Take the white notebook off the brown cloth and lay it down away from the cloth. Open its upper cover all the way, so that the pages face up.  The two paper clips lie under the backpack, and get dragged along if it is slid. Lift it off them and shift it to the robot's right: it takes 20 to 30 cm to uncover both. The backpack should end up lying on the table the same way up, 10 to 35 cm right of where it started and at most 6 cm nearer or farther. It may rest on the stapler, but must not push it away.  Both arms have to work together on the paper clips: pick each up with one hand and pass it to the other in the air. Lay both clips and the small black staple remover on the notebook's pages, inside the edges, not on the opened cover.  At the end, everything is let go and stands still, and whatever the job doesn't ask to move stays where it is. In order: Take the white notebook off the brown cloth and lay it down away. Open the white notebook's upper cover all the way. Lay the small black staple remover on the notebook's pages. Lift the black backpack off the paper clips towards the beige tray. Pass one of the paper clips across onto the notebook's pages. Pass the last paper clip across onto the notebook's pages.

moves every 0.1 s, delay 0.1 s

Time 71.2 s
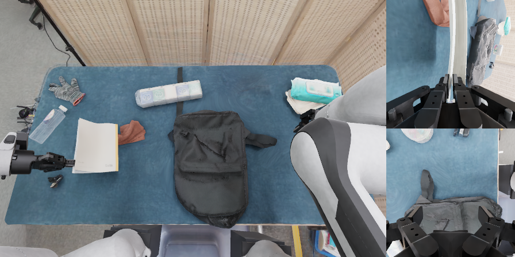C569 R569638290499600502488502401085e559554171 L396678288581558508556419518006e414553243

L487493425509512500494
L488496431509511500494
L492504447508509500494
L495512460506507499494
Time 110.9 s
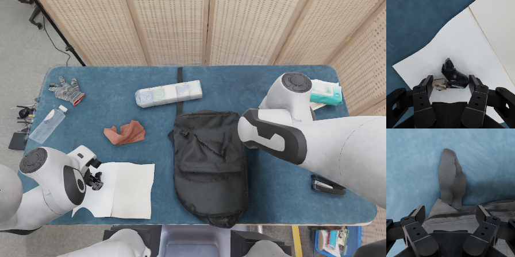C569 R559688321500600500485500401078e561549233 L401709278500600498581499442054e427548235

L496502504502501500524
L496502503502502500517
L497503502
L496503500
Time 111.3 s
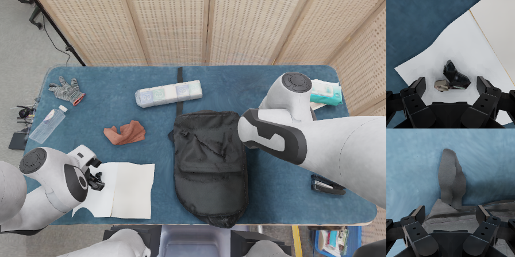C569 R559688321500600500485500401078e561549233 L401709279501600500581500441078e427548236

L495502499
L496501499
L497500499
hold
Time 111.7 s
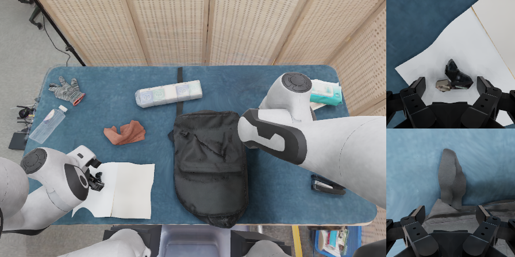C569 R559688321500600500485500401078e561549233 L400710279500600500580500440078e427549238

hold
hold
L501490500
L501481500
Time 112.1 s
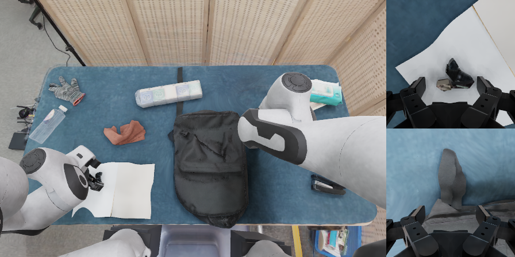C569 R559688321500600500485500401078e561549233 L400710279500600500580500440078e427549237

L502464501
L504448501
L510440506503503496495
L515439509506508492495e516496396
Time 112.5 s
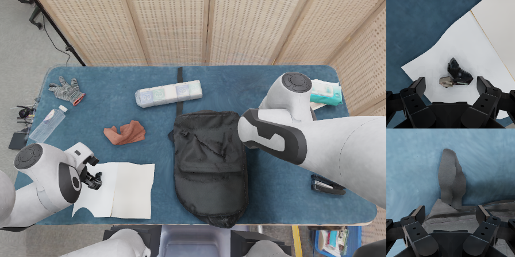C569 R559688321500600500485500401078e561549233 L400704280501600498579498439078e428547229

L524448514509516486486e500502410
L533459517511523480491
L541468522512527476483
L544474525512529475491
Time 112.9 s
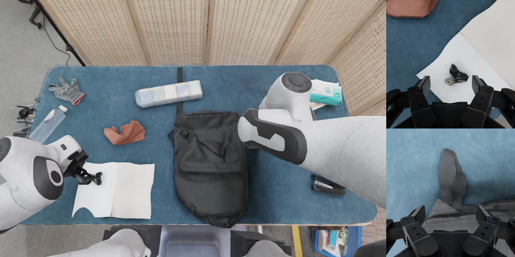C569 R559688321500600500485500401078e561549233 L403690285513599506569495428063e429546208

L545475527511530474483
L544476528511530474491
L543475528511530474483
L541475528511530474491
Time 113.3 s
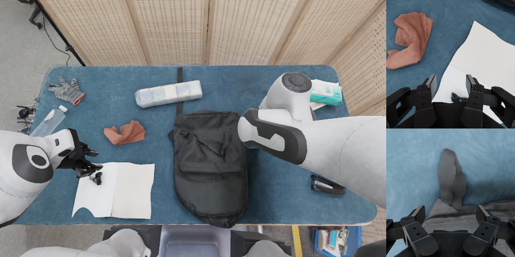C569 R559688321500600500485500401078e561549233 L414683293539591511543492410045e421548205

L538478525510530476484
L534482523508529478492
L526488518505524483490
L520492513503520487500
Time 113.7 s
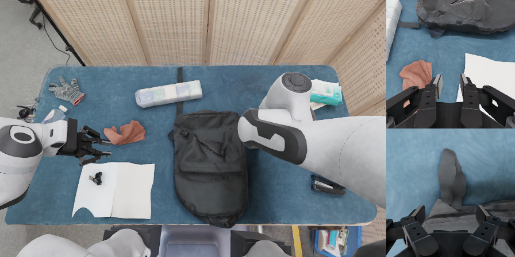C569 R559688321500600500485500401078e561549233 L425675302563577509515499401029e416548212

L512498506500514493500
L507500500498509496500e515498529
L505501496498505497500
L504500494498503497500
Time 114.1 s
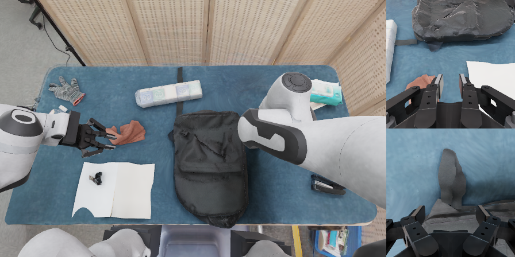C569 R559688321500600500485500401078e561549233 L428674306569573503502502400026e419547222

L505499493498502497500
L506499493497501497500
L504499494498501497500
L502500496
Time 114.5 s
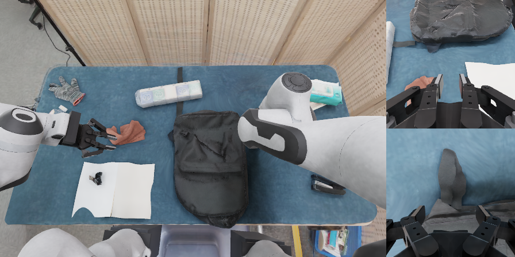C569 R559688321500600500485500401078e561549233 L429674305570572501500501400026e420547224

L501501498
hold
hold
hold
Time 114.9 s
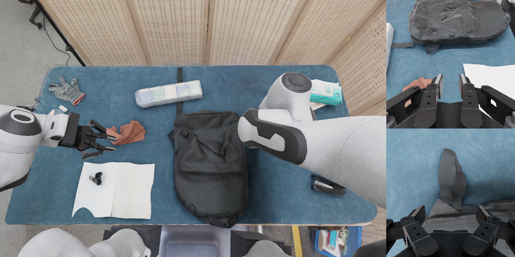C569 R559688321500600500485500401078e561549233 L429674304571570500500500400026e420547224

hold
hold
hold
hold
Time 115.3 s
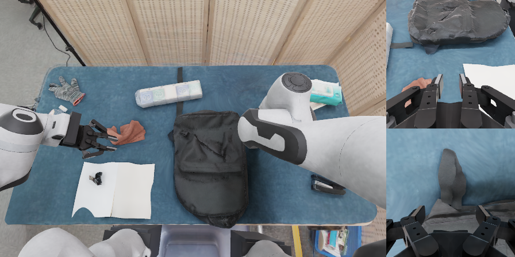C569 R559688321500600500485500401078e561549233 L429674304571571500499500400026e420547225

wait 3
R500509500
R500518500
R500532501500499500500
R500544503
R500541505
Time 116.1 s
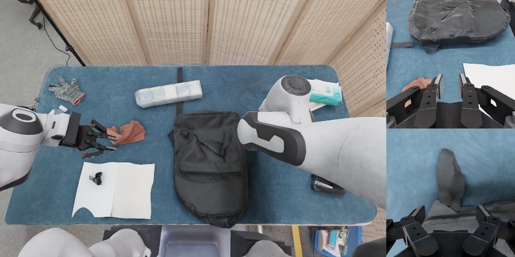C569 R559691320500600500486500401078e561550234 L429674304571571500500500400026e420547225

R499544506500499500500
R499542507
R499535508
R498533508
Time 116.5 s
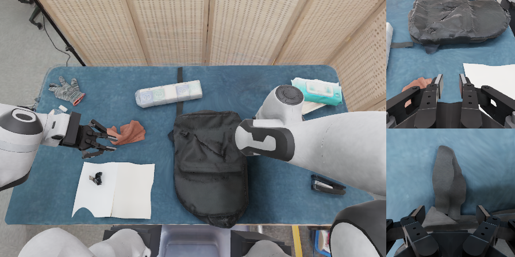C569 R560700319501600500487500401078e560552241 L429674304571571500500500400026e420547225

R498530509
R497528510
R497523510
R497521510
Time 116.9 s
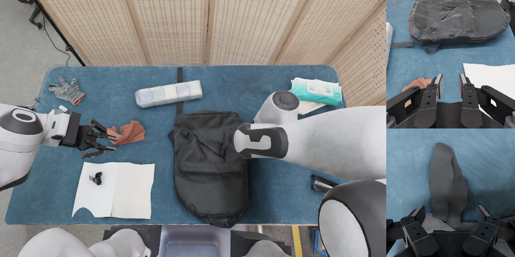C569 R560706318501600500487500401078e560555246 L429674304571571500500500400026e420547225

R497520511
R497518511
R496518510
R496517510
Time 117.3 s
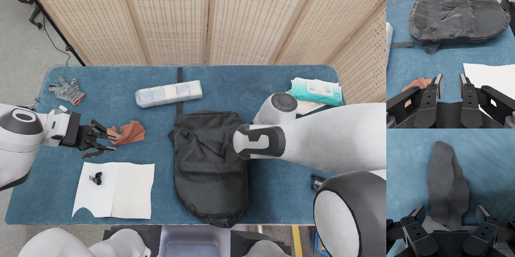C569 R560708319501600500487500401078e560556248 L429674304571571500500500400026e420547225

R496517510
R496516510
R496516510
R496516510
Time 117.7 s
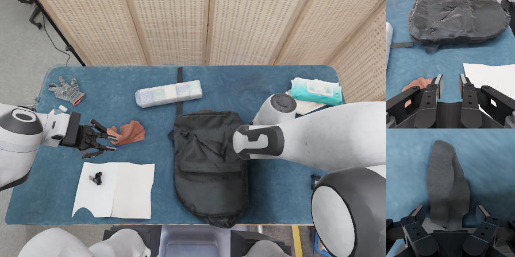C569 R560710319501600500487500401078e560557249 L429674304571571500500500400026e420547225

R496516509
R496516509
R496516509
R496515510
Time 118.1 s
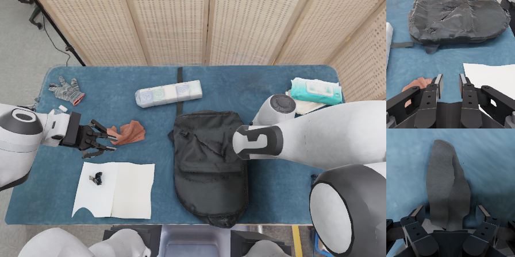C569 R560710319501600500487500401078e560557250 L429674304571571500500500400026e420547225

R496514510
R496513510
R496513510
R496512509
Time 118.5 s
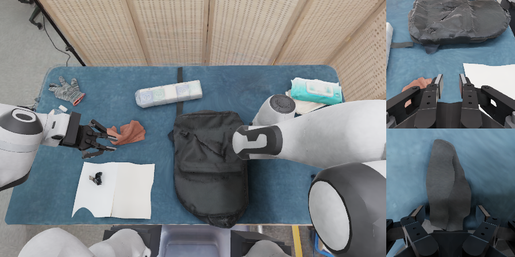C569 R560711319501600500487500401078e560558251 L429674304571571500500500400026e420547225

R496512508
R498510505
R499506503
R500503502
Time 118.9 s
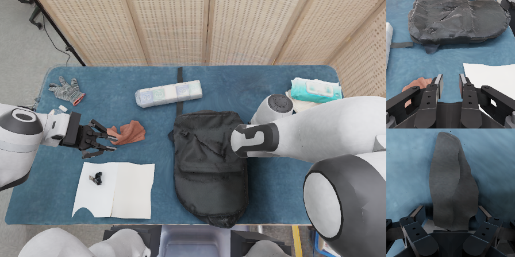C569 R559713321500600500487500401078e559559254 L429674304571571500500500400026e420547225

R500502501
R500502501
R500502501
R500502501
R500502501
R500502501
R500502501
R500502501
R500502501
R500501501
R500499501
R500499501500500500486
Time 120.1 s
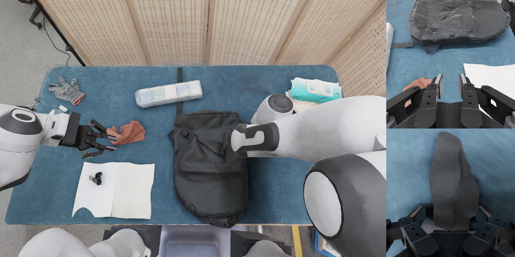C569 R559713321500600500487500401078e560559254 L429674305571571500500500400026e420547225

R500498501500500500486
R500498501500500500477
R499497493498500500490
R499496492498500500481
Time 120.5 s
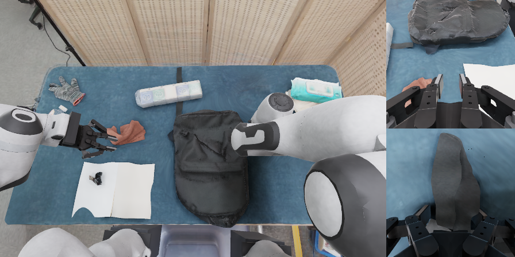C569 R559712323500600502487502401059e560559254 L429674304571571500500500400026e420547225

R499498488497500500490
R499498488497500500490
R499499487497500500494
R500498487
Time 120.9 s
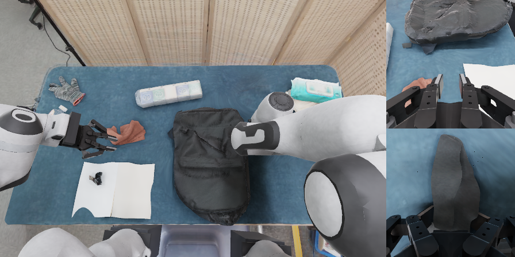C569 R559712323500600502488502401045e560559254 L429674304571571500500500400026e420547225

R500496491
R500494495
R500495495
R500495495
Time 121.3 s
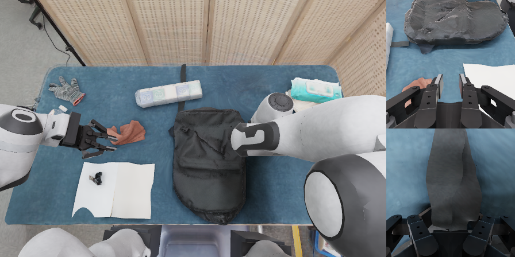C569 R559713322500600500488500401044e560559254 L429674304571571500500500400026e420547225

R500495495
R500496495
R500496497
R500496500501500500490
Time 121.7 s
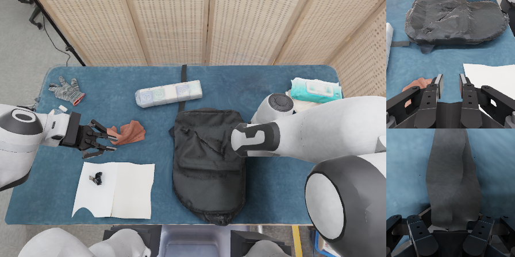C569 R559713320500600499487499401044e560559253 L429674304571571500500500400026e420547225

R500496502501500500490
R500496504501499500490
R500497504
R500498504
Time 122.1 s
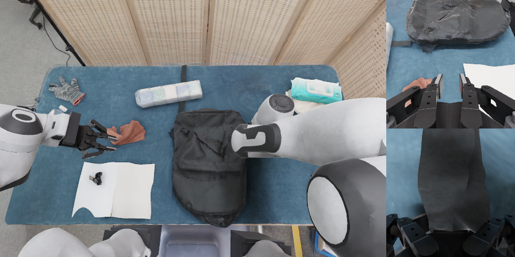C569 R559712319500600499487499401034e560558252 L429674304571571500500500400026e420547225

R500500503
R500501503
R500501502
R500501502
R500501502
R500501502500499500466
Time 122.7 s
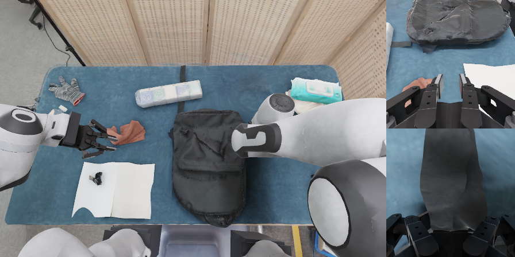C569 R559712320500600500487500401034e560558252 L429674304571571500500500400026e420547225

R500501502500499500466
R500501502500500500467
R500501502500500500481
R500501503501501500488
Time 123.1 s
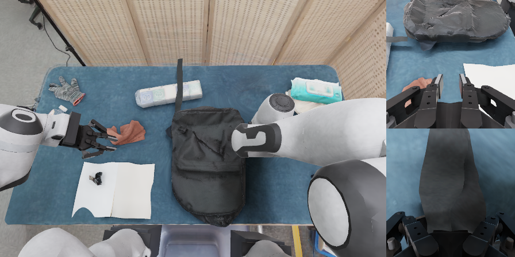C569 R559712319500600499488499401012e560558252 L429674304571571500500500400026e420547225

R500501503501501500489
R500501503501501500489
R500501503
R500501503
R500501503
R500501503
R500501503
R500501502
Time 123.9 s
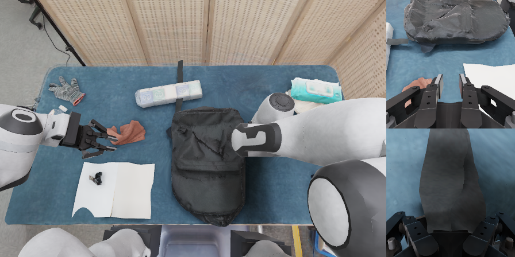C569 R559711320500600499488499401011e560558252 L429674304571571500500500400026e420547225

R500502502
R500502501
R500502501
R500502501
R500502501
R500502500
R500502500
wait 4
R497494499498499503490
R494486498495497506490
R490471495489493513490
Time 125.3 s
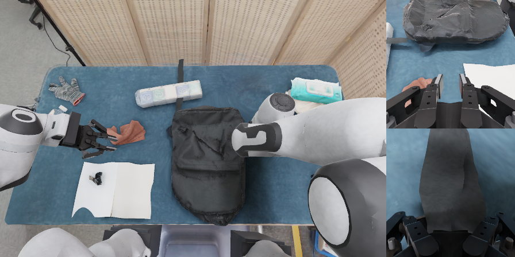C569 R559711320499600499487499401011e561558252 L429674304571571500500500400026e420547225

R487457491484489519490
R481443491487487526490
R477433490492487531493
R471430487497488534500
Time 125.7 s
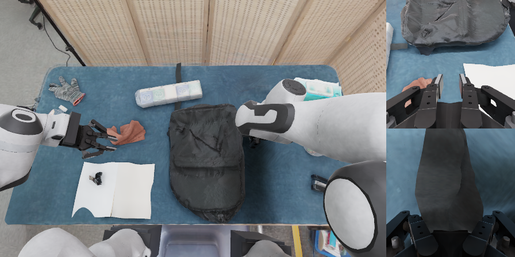C569 R554704322482598489491487401001e564557250 L429674304571571500500500400026e420547225

R466431485499489534500
R461434483500490534500
R456436484501491535500
R452437485501491534500
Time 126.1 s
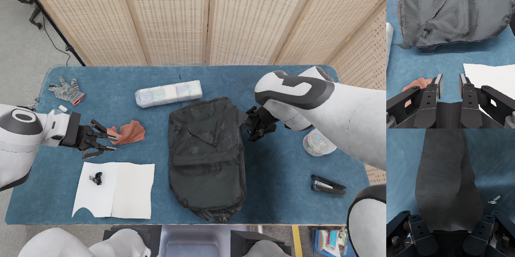C569 R546689323453587488498486401000e567554244 L429674304571571500500500400026e420547225

R451438486502491534500
R458434485502491528500
R465429485502492523500
R483426485502491515500
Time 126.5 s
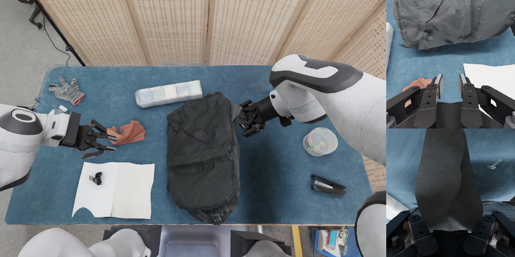C569 R535676324431571488503486401000e568553241 L429674304571571500500500400026e420547225

R498423486503491511500
R524437490503488508500
R545453492502485505500
R562470494500483504500
